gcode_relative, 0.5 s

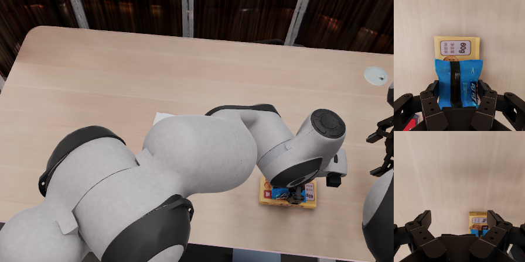R 498 -435 133, 0 34 -94, -100 1 0, 85. L 429 -246 54, -1 0 -100, -100 1 1, 58. Camera 51 -37 995, 48 5 -87, 10 -99 0

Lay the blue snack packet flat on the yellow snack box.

T1 G91 G1 X0.0 Y0.0 Z0.0 A0.0 B0.0 C0.0 S85.0
T2 G91 G1 X0.4 Y-2.4 Z-11.7 A-0.5 B-0.4 C0.7 S57.6
